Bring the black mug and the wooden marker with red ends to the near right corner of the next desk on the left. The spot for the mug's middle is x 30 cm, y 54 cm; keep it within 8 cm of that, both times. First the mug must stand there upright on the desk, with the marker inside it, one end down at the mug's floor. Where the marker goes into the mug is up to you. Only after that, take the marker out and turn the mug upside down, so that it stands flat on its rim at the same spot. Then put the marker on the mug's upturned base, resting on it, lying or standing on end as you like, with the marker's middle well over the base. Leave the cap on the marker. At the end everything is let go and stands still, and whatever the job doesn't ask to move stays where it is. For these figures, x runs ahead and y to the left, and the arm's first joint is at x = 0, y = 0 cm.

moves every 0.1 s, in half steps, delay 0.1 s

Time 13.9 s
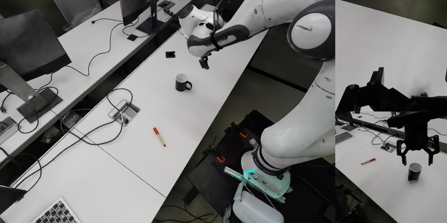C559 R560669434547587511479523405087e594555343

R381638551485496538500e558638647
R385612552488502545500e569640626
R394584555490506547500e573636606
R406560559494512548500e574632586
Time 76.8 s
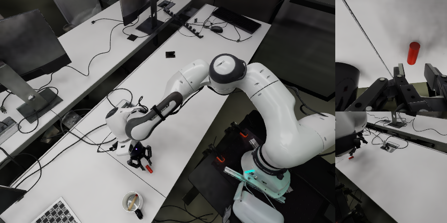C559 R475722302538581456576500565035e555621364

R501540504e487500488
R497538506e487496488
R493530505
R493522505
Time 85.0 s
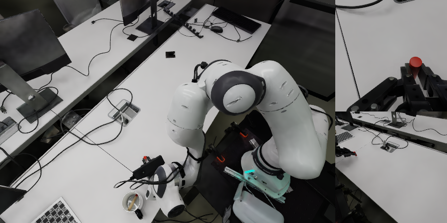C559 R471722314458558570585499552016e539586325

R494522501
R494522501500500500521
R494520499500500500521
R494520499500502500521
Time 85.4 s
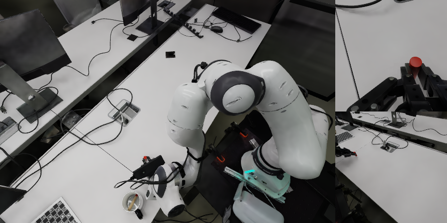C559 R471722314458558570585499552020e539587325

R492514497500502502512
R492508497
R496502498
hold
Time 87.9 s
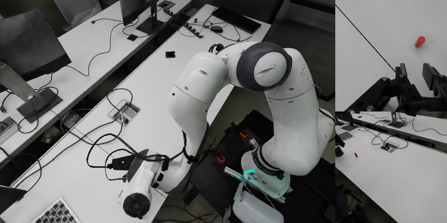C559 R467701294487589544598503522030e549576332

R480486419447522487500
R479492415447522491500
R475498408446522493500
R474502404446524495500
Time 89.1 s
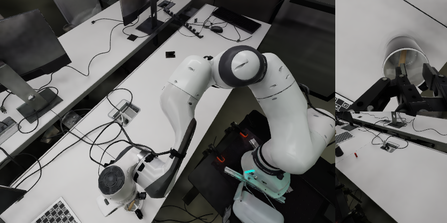C559 R463702266499600497600501491030e545589341

R484486470480508501500
R483484472480508501500
R485484474482508502500
R485484476482508500500
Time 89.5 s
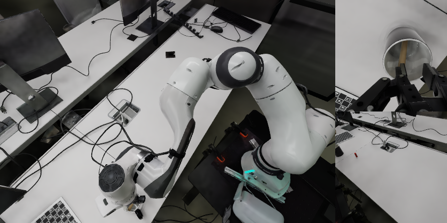C559 R462702262498599490599500487030e545591342

R486484482486506500500
R485482488488504500500
R487482490490502503500
R487480492490502503500
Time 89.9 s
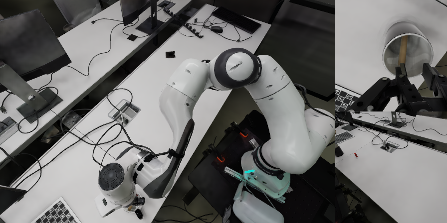C559 R461703260499599487599499485030e544593343

R489480495492502503500
R489480495492502501500
R492484497494502501500
R494490499
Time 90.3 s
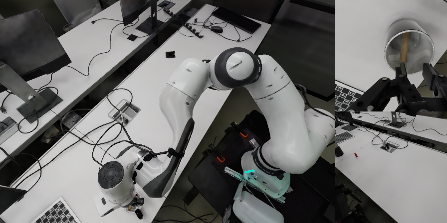C559 R460701259498599485599500483030e545593343

R498496500
hold
hold
hold
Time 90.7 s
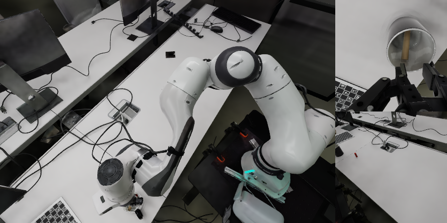C559 R460700259497599483598500483030e545593344

hold
hold
hold
R508490515508490501500
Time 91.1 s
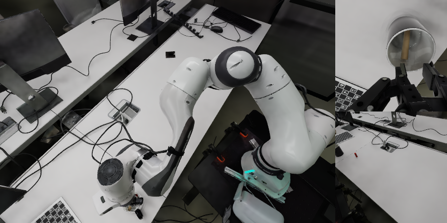C559 R460700259497599483599500483030e545593344

R516480530516482504500
R528480552526472505500
R537484571537468509500
R543492588545464512500
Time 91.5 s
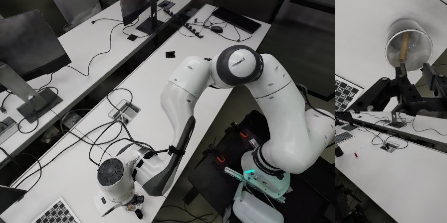C559 R461699261498599486600501493030e546591344

R545496592547462512500
R546496597549460512500
R544496598549460514500
R544496600549460514505
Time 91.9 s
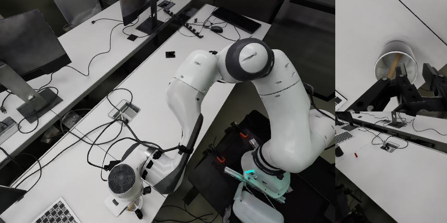C559 R466700269495600499599505510030e549586344

R544496600551460515505
R542496600551460515505
R540496600551460515500
R540494600548460516500
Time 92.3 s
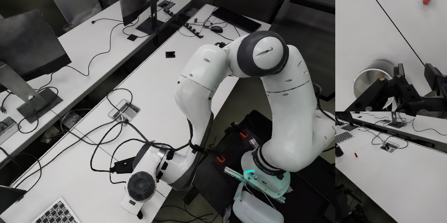C559 R473701280486597518594507534036e554578343

R538494598548460516500
R536494581548462518500
R534496565546464522500
R530498532545468526506
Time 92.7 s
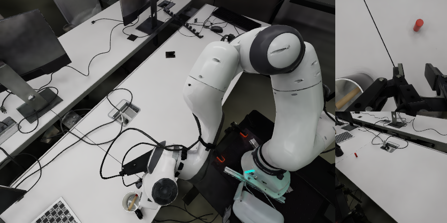C559 R479702291475591533584504554036e558572340

R527498508542470532506
R520502472542474538507
R515502447541476544500
R509504429538478547500
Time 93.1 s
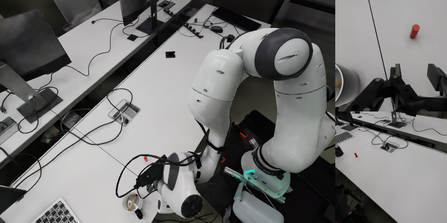C559 R484705290460581543574501568044e556569333

R506504418534478551500
R498502439521484539500
R498510439519484537505
R496514439519484539505
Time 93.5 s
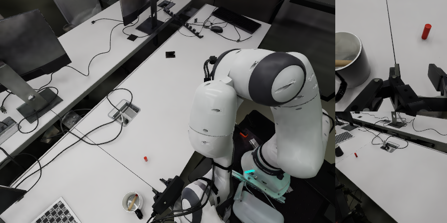C559 R488707279441563550565501576046e547572319

R494514453514488532500
R500520436516486534500
R497520425517484538500
R492516438512486532500
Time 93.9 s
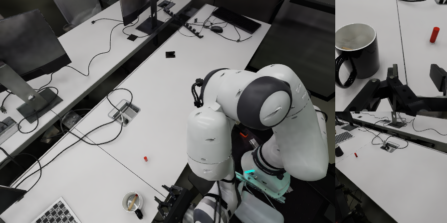C559 R490709272429549551558500581050e540579308

R495520427514486534500
R492520422516486536500
R484518419519492539506
R479522413519498539506
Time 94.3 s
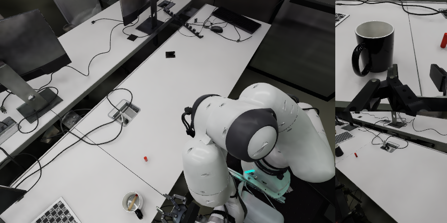C559 R491711262420533550552498585051e534589294

R466520417518512537500
R455516426514524532500
R447514443513536528500
R445510457511538524500
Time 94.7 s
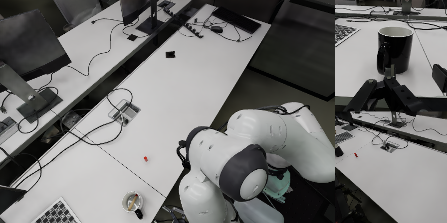C559 R488712250418516555555497584056e532603279

R448508467510538519500
R462506479506528515500
R470504482506524513500
R478502485506520513500
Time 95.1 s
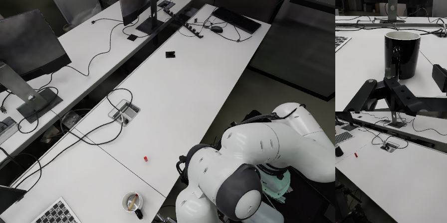C559 R482713246426509566567497575056e532613272

R480498483506518513500
R480496481506516513500
R482496482506516513500
R482494484506516513500
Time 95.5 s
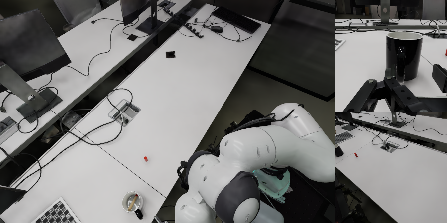C559 R479714244432506573573497568056e533619268

R482494484506516513500
R486494486504512513500
R491494491503508510500
R495494495503506510500
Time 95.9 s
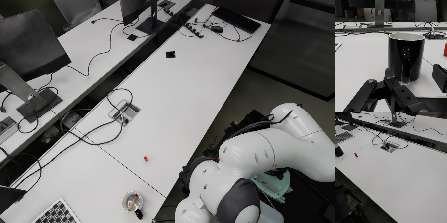C559 R477714242437504577577497564056e534623265

R498492498503504510500e511506479
R498490498503502510500e511504479
R497490496503500510500
R497490494503500508500
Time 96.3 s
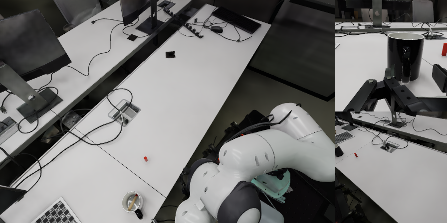C559 R477714242438503578578497562056e535624264

R501492496501500508500
R500496500
hold
R499502504
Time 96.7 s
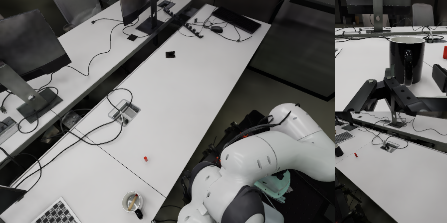C559 R476713241438500578578499562056e536624262

R499502504
hold
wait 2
R492512513498500498495
R483522524498500498495
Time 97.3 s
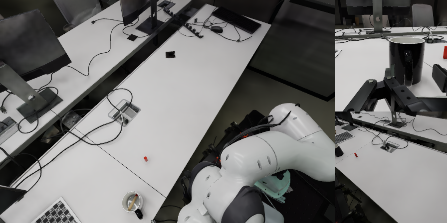C559 R476713241438499578578500562056e536624262

R473532539498502498492
R464540546498500498495
R462534542
R464524532
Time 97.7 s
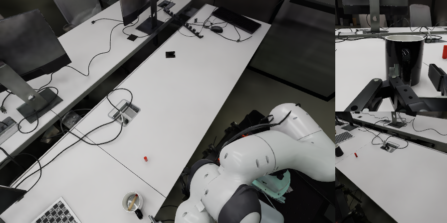C559 R474716247440499580580499560046e535625263

R469516518496496498500
R472510511496494498500
R477508503496494498500
R480506501496494498500
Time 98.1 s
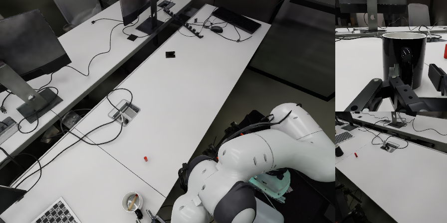C559 R471718252441499580580499559046e534626266

R482506498496494498500
R482506498496494498500
R482504496498492498500
R482504496498492498500e500488500
